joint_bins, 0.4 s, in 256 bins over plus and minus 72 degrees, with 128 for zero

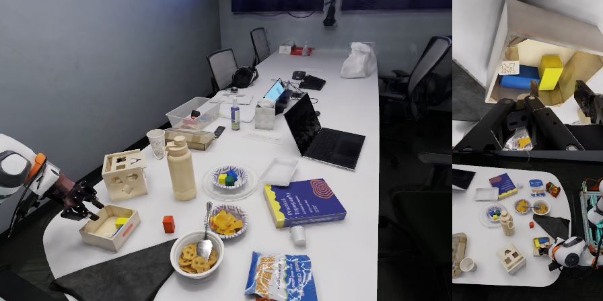R joints 108 53 -50 -139 28 158 102, 373 242 97, 31 -43 -85, 89 45 10, 44. Camera 36 -407 677, 76 38 -53, 42 -91 -4

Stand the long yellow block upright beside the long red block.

128 128 128 128 128 128 128 129
